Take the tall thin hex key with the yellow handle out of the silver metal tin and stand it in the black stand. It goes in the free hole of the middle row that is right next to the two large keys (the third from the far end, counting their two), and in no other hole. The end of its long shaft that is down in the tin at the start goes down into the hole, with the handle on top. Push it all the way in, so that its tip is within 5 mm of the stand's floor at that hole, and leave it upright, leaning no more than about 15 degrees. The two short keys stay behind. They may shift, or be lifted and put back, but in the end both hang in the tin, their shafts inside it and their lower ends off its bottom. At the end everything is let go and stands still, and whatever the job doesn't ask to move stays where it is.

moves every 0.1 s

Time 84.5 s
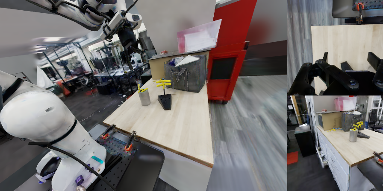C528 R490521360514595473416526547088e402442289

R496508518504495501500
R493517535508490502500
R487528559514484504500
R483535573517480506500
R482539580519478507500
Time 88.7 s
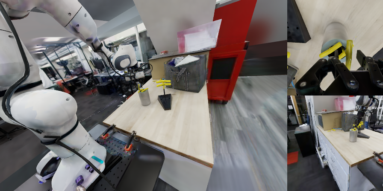C528 R475574427500596527400500500046e423445330

hold
hold
hold
R501501498
R501500498
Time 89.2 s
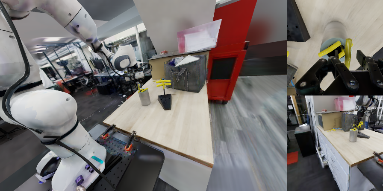C528 R474574428500596527400500500046e423445330

R501500498
hold
hold
hold
hold
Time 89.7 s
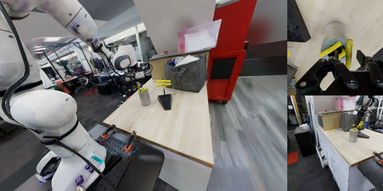C528 R475574428500596527400500500046e423445330

R499500499500500500460
R499500499500500500460
R500500499500500500460
R500500499500500500468
R500500499500500500478
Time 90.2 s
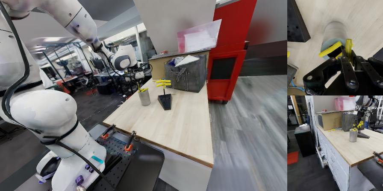C528 R474574428500596527400500500013e423445330

R500500499500500500487
R500500499500500500487
R500500499500500500487
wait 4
R499491497
R499482494
R499459488
R499438481
R498418474500508504490
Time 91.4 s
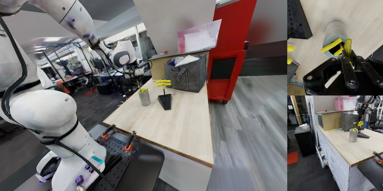C528 R475566426501596528400501499013e421443323

R496405468500517506490
R495401465499524508490
R495401464499527508490
R502410468497531508490
R509419473496534508490
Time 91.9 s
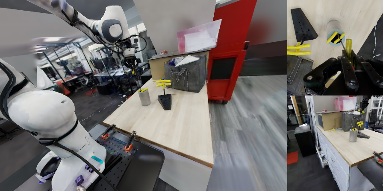C528 R475532416500595530404492526013e413440301

R522444482494537508490
R531466490492539507490
R539492499490540507490
R544510505488540507490
R542523510487541507490
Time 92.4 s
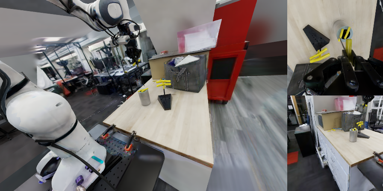C528 R485522412504597524426486566013e412440301

R538529512487541507490
R534535514487541506490
R531537514488541506490
R530541514488541506490
R530543514488541506490
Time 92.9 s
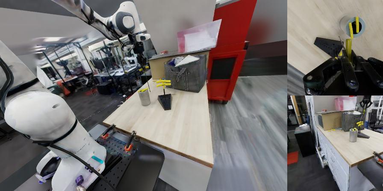C528 R494535416504599513462489592013e420441315

R529540513489538505490
R527537513489535505490
R522528511491529503490
R519520509492523502490
R514509505493516501490
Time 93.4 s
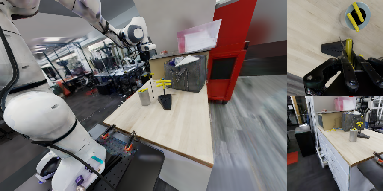C528 R501550420500600505499495600013e429445328

R510501502494510501490
R507496500495507500490
R506495499496505500490
R505495498496505500490
R504496498496504500490
